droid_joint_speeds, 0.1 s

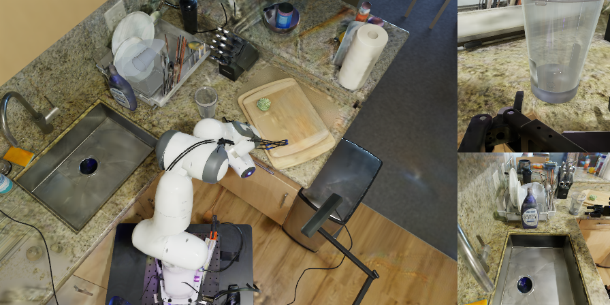R joints -21 26 -7 -132 120 116 21, 610 -125 53, 87 41 -28, 43 -90 -1, 89. Camera -275 -184 1482, 45 0 -89, 0 -100 1

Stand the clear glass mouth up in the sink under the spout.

[0.00, 0.00, 0.00, 0.00, 0.00, 0.00, 0.00, 0.00]
